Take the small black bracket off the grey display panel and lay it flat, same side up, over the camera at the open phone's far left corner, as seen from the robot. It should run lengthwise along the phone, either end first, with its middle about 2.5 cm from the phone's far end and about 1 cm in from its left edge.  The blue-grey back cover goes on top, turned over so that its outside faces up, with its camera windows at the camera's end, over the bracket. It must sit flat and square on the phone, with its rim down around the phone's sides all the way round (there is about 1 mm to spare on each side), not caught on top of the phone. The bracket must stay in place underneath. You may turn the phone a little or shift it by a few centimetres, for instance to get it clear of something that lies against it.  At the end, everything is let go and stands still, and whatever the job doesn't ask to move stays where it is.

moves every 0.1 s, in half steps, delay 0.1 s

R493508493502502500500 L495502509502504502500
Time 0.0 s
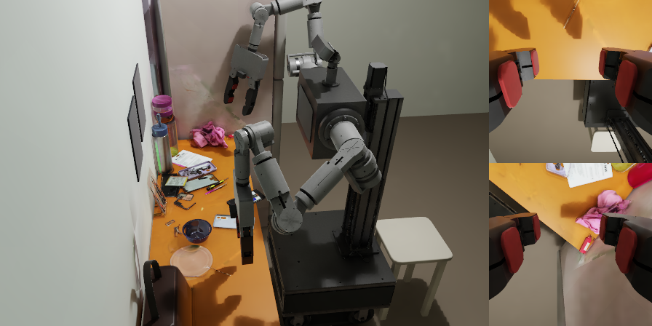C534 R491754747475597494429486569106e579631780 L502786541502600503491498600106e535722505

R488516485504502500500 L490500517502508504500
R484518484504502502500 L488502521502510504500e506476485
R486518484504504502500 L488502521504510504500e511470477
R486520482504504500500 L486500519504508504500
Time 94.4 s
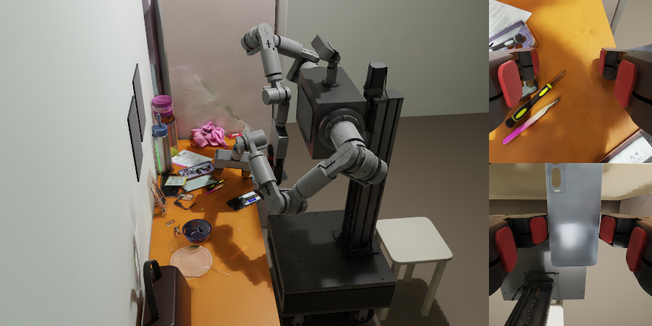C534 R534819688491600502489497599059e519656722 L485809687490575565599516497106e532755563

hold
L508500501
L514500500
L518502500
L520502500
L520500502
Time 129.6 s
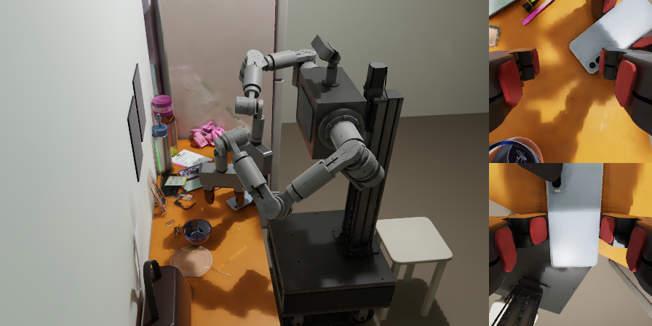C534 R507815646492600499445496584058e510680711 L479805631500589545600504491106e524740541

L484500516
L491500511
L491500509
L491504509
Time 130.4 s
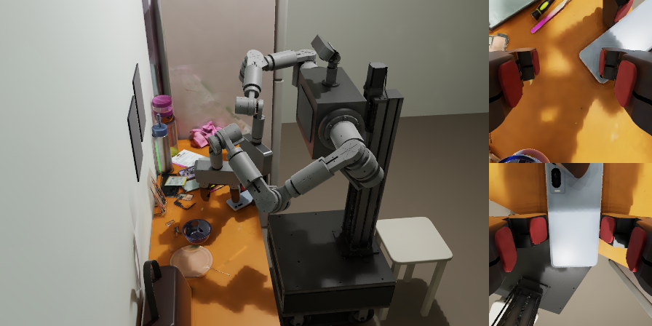C534 R507815646492600499445496584058e510680711 L475806636500589545599504491106e522737545

L493502507
L495502506
L498504502
L498506500
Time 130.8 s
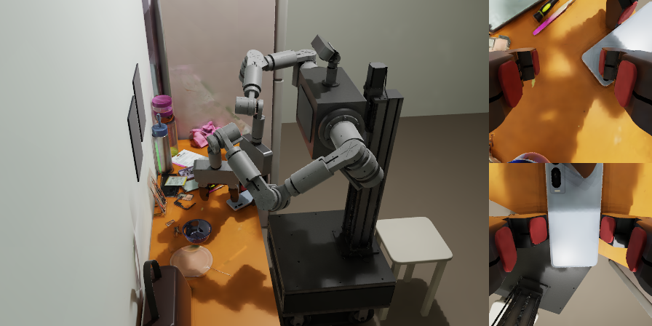C534 R507815646492600499445496584058e510680711 L474806637500589545599504491106e521737547

L498508500
L500506500
L500506500
L500506500e499496492
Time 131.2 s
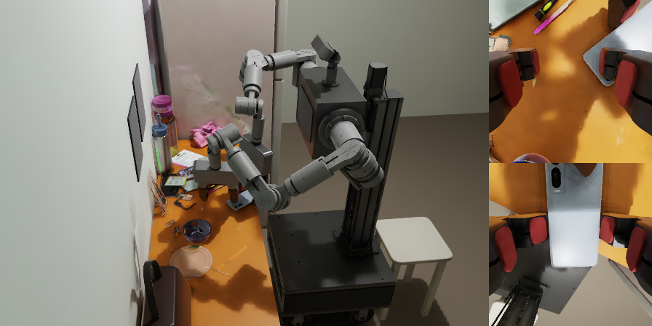C534 R507815646492600499445496584058e510680711 L474807637500589545599505491106e522737546

L500506500e499494490
L500504500
L498504498
L500504500
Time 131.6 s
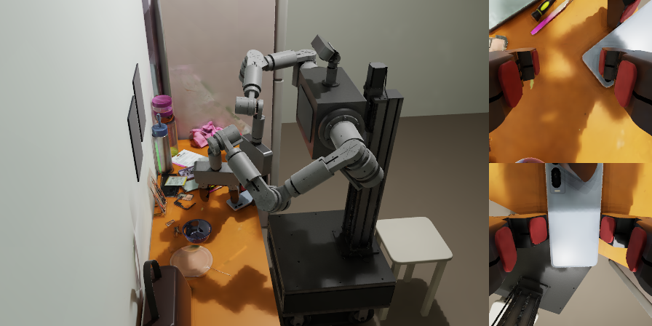C534 R507815646492600499445496584058e510680711 L474808638500589546599505490106e522737546

L500504500
L500506500
L500506500
L500506498
L498504498
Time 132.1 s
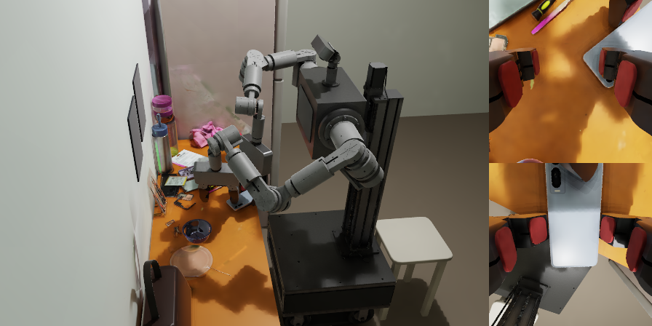C534 R507815646492600499445496584058e510680711 L474809638500589546599505491106e522737546

hold
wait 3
R500500502500500500514 L500502500
R500498502
R498496500498500498510
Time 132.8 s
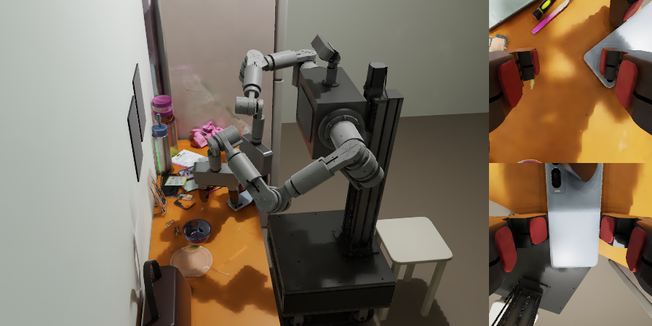C534 R507815646492600500446496584068e510680711 L474809638500589546599505491106e522737546

R498496502
R498498504e506480505 L500502500
R500498504498500500509e508476503
R498496504498500500511 L502502500
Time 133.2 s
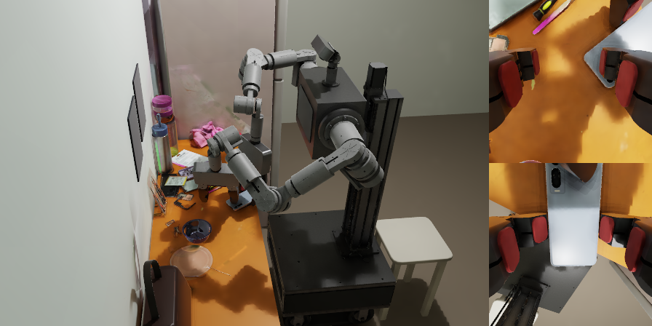C534 R506814646493600498445497583064e510679712 L473809638500589546599505491106e522737545

R498496502498500500511
R498498502498500498512 L500502500
R498496504498500498515
R500496504e504488502
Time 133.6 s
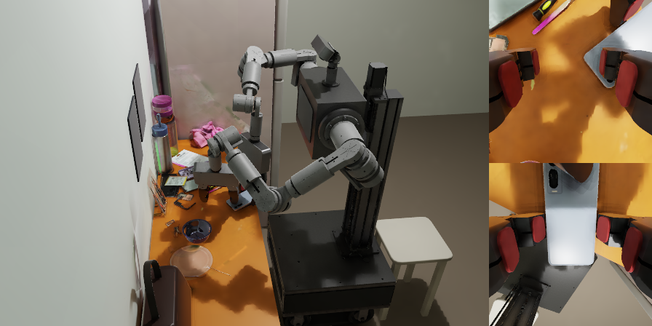C534 R506813647494600497445499584073e510677714 L474809638500589546599505491106e522737545

R502496502500500500514e508484501 L500502500
R500496502500500500511
R500498502498500500512
R500500502500500500518 L500502500
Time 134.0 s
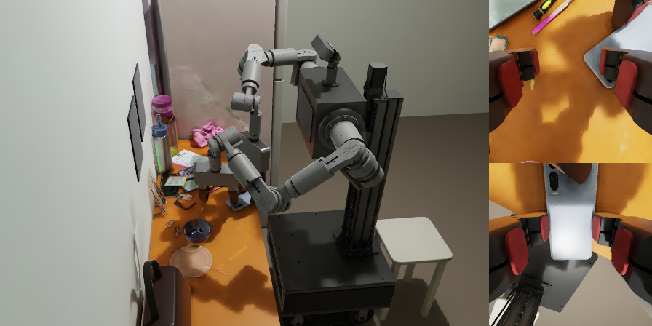C534 R506813647494600496445500583090e510675714 L474810638500589546599505491106e522738545

R500500500500500500518
R500500500500500500525
hold
hold
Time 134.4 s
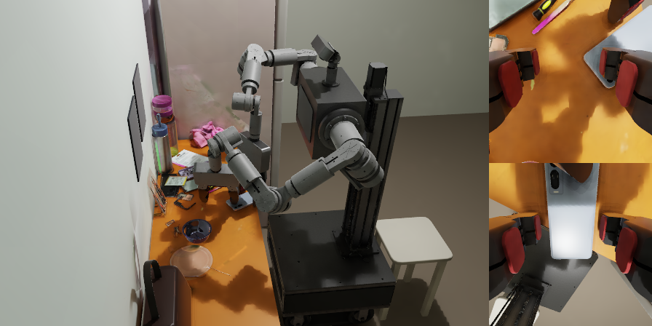C534 R506813647494600496445500583106e510675714 L473810638500589546599505491106e522738545

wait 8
R500488500 L500494500
R500476500 L500488500
R500470500 L500486498
R500470500 L502486500
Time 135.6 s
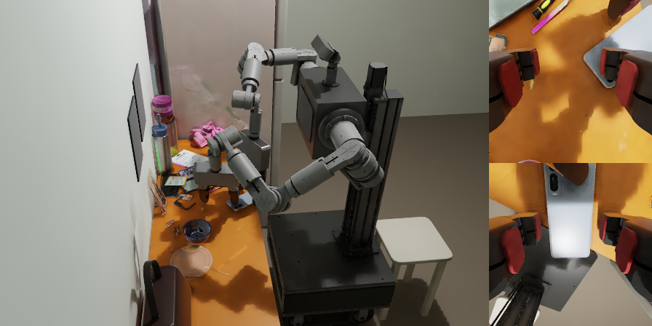C534 R506809647494600496445500584106e511673715 L474809638500589546599505490106e522737545

R500478500 L500488500
R500482504e512474503 L503484494
R499480510e513470508 L507478489
R497476512 L510476487
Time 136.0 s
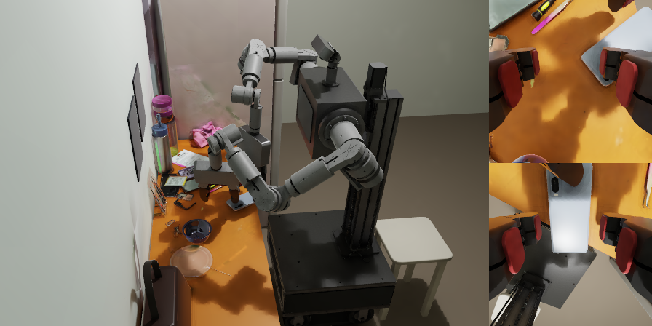C534 R506805648494600497445499584106e512669716 L475806636500589545599505490106e521736545

R499476512 L510476487
R499476510 L510476487
R499480508 L505480489
R496488516e509476513 L508488485
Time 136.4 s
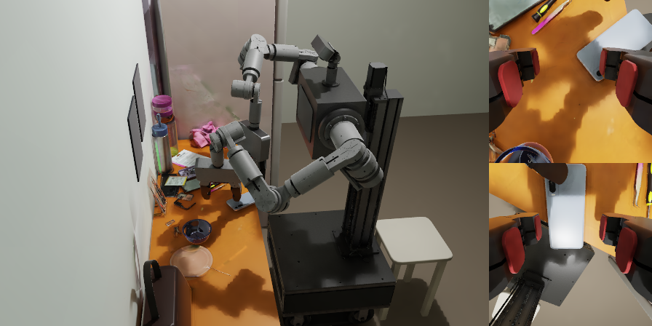C534 R506800650494600496445500584106e513665719 L477801633500589545599505490106e522735541

R497492524e508474519 L512492481
R495492528 L515494477
R495490528 L515494476
R495490528 L515494476
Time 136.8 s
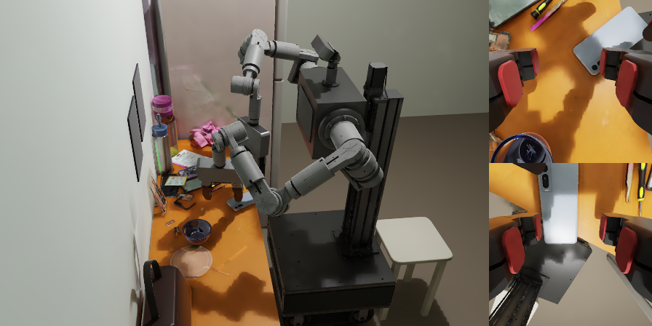C534 R505798655494600497445500584106e513661723 L479799629500589545599505490106e522735538

R497492528 L515494477
R497492528 L515494477
R496494518e509482513 L508496485
R496494518e509482513 L510496485
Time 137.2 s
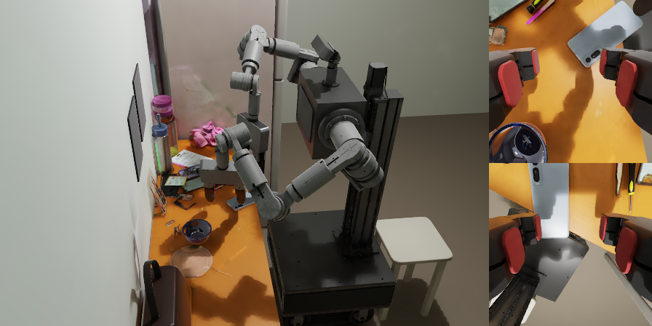C534 R505797661494600497445499584106e513659728 L482798625500589545599505490106e524736534

R495492524 L512496481
R495492528 L513496477
R495492528 L515494477
R497492528 L515494477
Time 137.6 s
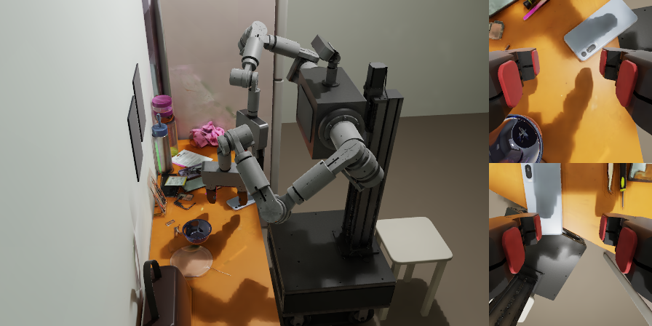C534 R504795666494600496445500584106e513655733 L485797620500589545599505490106e525737530

R497492526 L515494477
R495494524 L513494477
R496494518e508484515 L510496485
R496494518e511484513 L510498487
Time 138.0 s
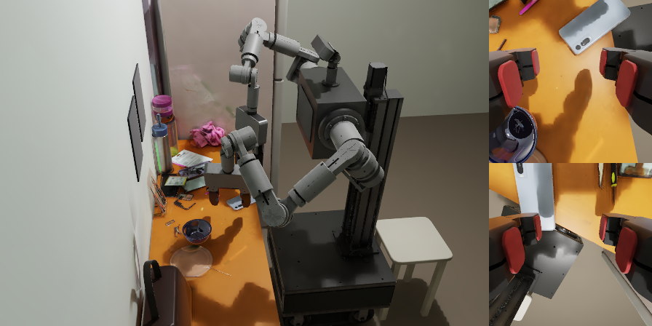C534 R503794671494600497445499583106e514653737 L487796616500589545599505490106e527737527

R498494518 L510496487
R498496518 L508496485
R498496516 L508496487
R498496514 L507498489
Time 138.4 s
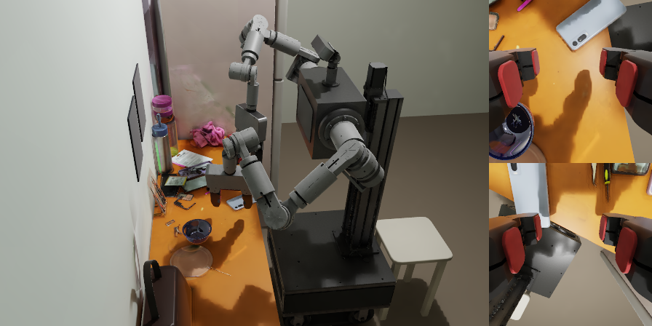C534 R503793674494600496445500584106e515652739 L489796614500589545599505490106e528738525

R497496512 L507498491
R497496512 L507498491
R499496510 L505498491
R499498510 L505498492
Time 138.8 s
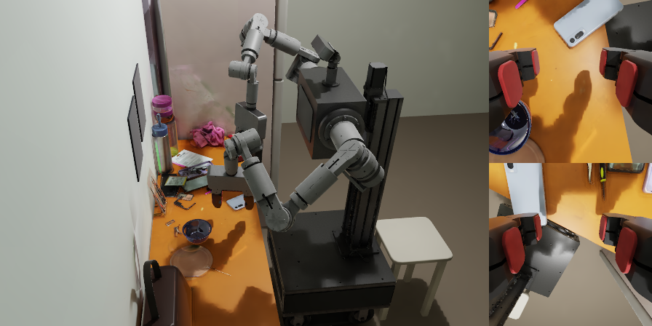C534 R503792676494600496445500584106e515651742 L490795611500589545599505490106e529738523

R499498508 L505496494
R497498508 L505498494e504492486
R497498508 L503498494e504492486
R499498506 L503498494
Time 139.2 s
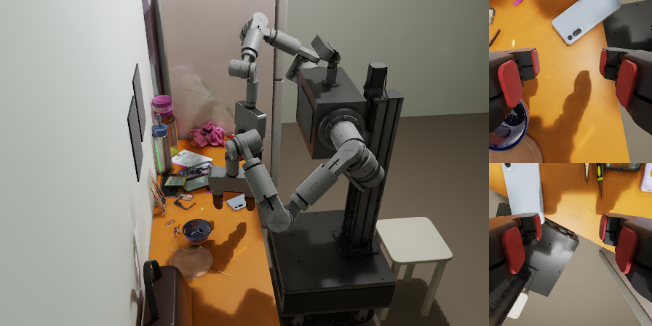C534 R503792678494600496445500584106e515650743 L491796610501589545599504490106e530738521

R499498506 L502498496
R499498506 L502498496
R500498504
R500498504 L500498496
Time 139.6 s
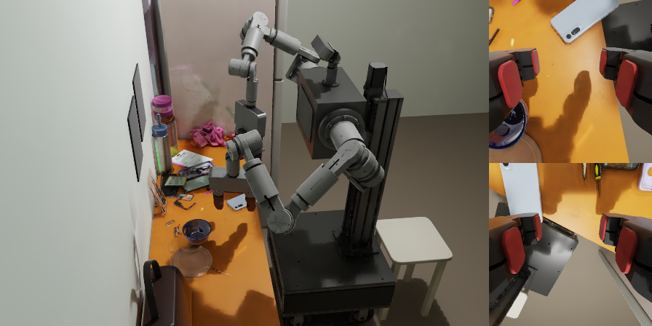C534 R503791679494600496445500584106e515650745 L492795609500589545599505490106e530737520

R500500504 L502498496
R499500506 L502498496
R499498506 L502498498
R500498504 L502498496
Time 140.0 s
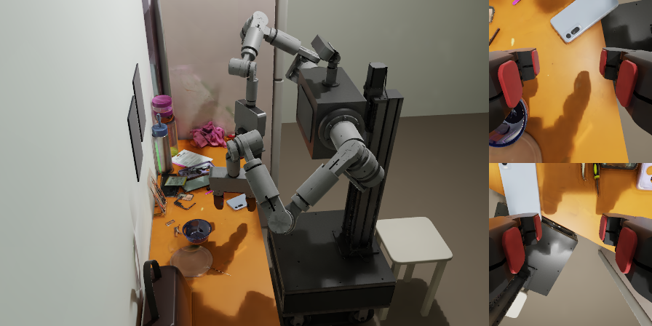C534 R503791680494600496445500584106e515650745 L492794608500589545599505490106e530737520

R498498504 L502498496
R497498506 L502500496
R499500506e508492501 L502500498
Re508492499
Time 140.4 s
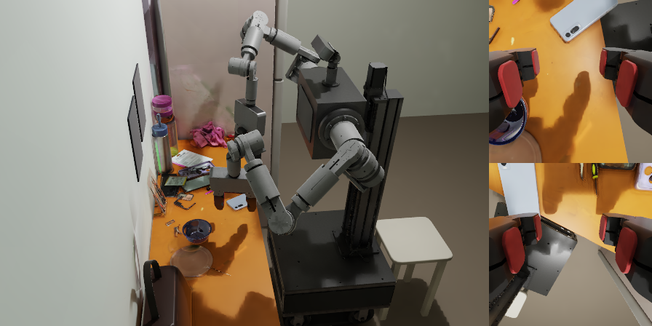C534 R502791681494600497445499583106e515650746 L492794608500589545599505490106e531737519

Le501492492
Le501492492
hold
hold
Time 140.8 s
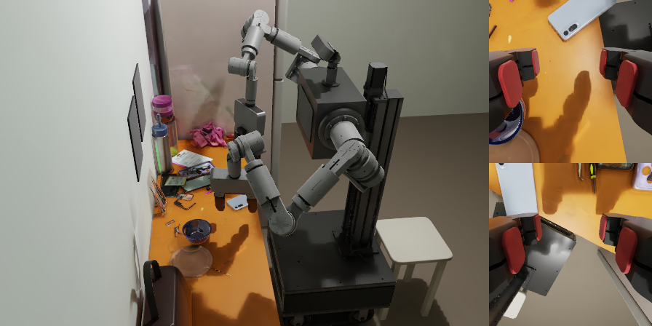C534 R502791681494600496445500584106e516649746 L493795607501589545599504490106e531737518

hold
hold
hold
hold
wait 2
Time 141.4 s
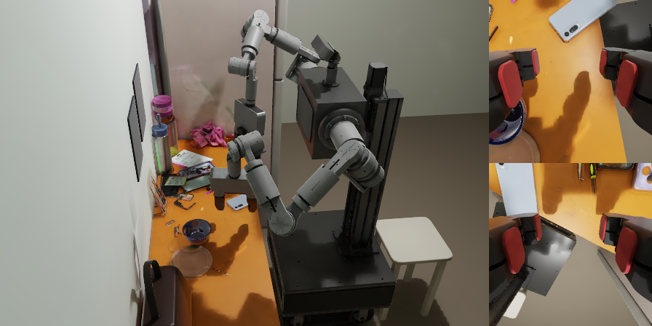C534 R502791681494600496445500584106e516649746 L493795607500589545599504491106e531737518

hold
hold
hold
hold
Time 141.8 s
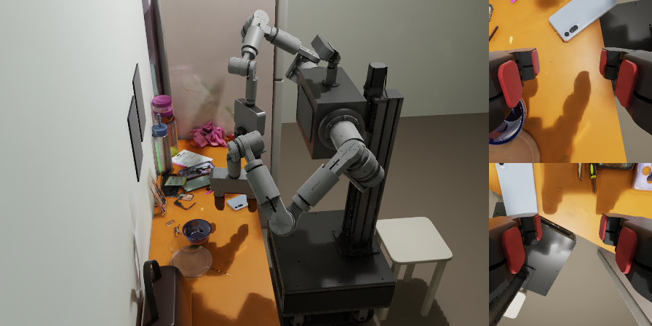C534 R502791681494600496445500584106e516649746 L493795607500589545599504491106e531737518

hold
hold
hold
hold
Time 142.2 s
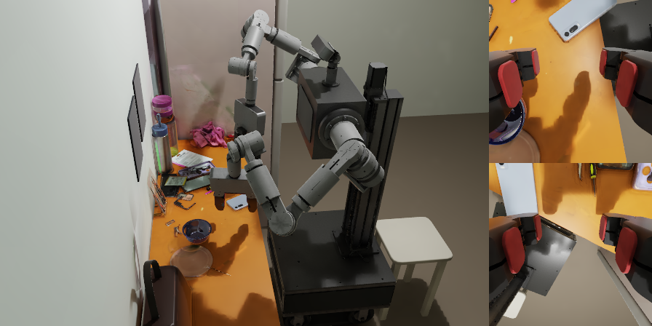C534 R502791681494600496445500584106e516649746 L493795607500589545599504491106e531737518

done
